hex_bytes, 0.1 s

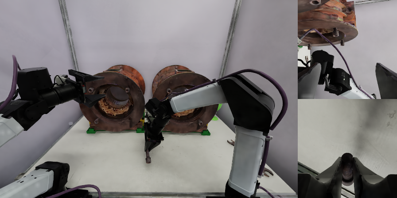R -6 429 447, -43 89 17, 89 38 26, 13. L -195 137 470, 54 -4 84, 10 -99 -11, 73. Camera 500, 0 37 93, 100 0 0

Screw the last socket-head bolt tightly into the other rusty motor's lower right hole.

85F7C17318CE888955FFF76D7AE8208137BD796299
